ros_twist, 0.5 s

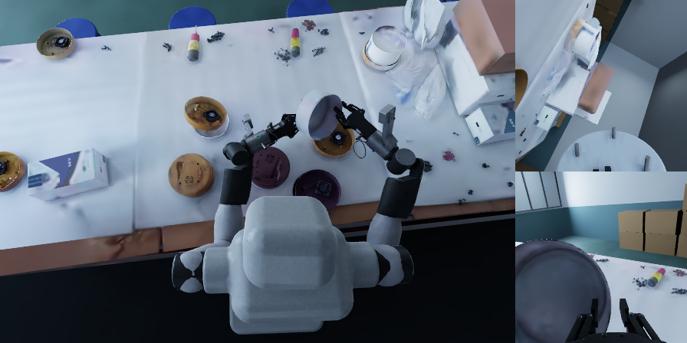R 504 -217 268, 78 62 -5, 62 -78 -11, 26. L 482 -92 242, 46 -89 0, 42 22 88, 6. Camera -10 60 1136, 32 1 -95, -3 -100 -2

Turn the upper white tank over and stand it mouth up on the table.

right_twist: {linear: {x: 0.012, y: 0.011, z: -0.001}, angular: {x: 0.00, y: 0.01, z: 0.02}}
right_gripper: {position: 0.000}
left_twist: {linear: {x: 0.000, y: 0.000, z: 0.000}, angular: {x: 0.00, y: 0.00, z: 0.00}}
left_gripper: {position: 0.000}
